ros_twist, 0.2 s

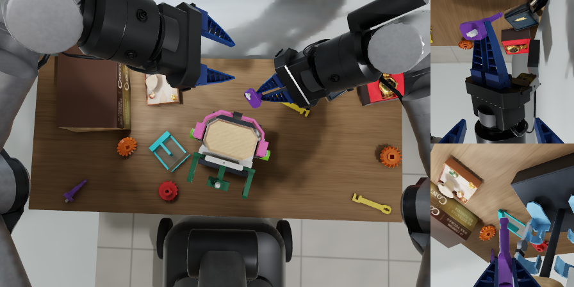R 437 -71 233, -8 64 -77, -70 -59 -41, 10. L 461 2 377, 0 -70 -71, 100 0 -1, 53. Camera 292 5 858, 6 4 -100, 1 -100 -4

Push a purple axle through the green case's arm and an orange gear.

right_twist: {linear: {x: 0.003, y: 0.016, z: 0.053}, angular: {x: 0.04, y: 0.28, z: -0.36}}
right_gripper: {position: 0.000}
left_twist: {linear: {x: 0.000, y: 0.000, z: 0.000}, angular: {x: 0.00, y: 0.00, z: 0.00}}
left_gripper: {position: 0.054}
